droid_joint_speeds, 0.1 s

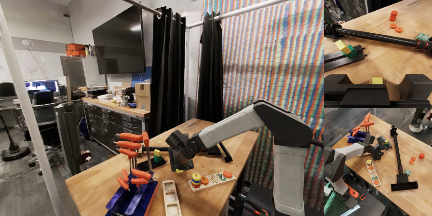R joints 11 98 60 -17 30 36, 396 14 16, 58 -40 -71, -57 -82 0, 53. Camera 62 454 470, 69 -68 -24, -71 -71 -2

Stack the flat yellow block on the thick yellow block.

[0.01, -0.04, -0.09, 0.10, 0.04, -0.02, 0.75]
